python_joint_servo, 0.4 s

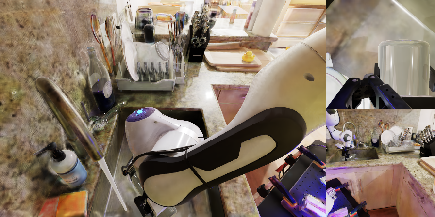R joints 52 45 -2 -93 23 126 31, 368 522 93, -33 5 -94, -3 100 6, 66. Camera 247 611 669, 59 -43 -68, -58 -82 2
arm.servo_j([0.903, 0.786, -0.042, -1.627, 0.396, 2.196, 0.540])
arm.gripper.move(0.066)

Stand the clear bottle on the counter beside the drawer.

arm.servo_j([0.904, 0.800, -0.043, -1.606, 0.393, 2.192, 0.546])
arm.gripper.move(0.025)
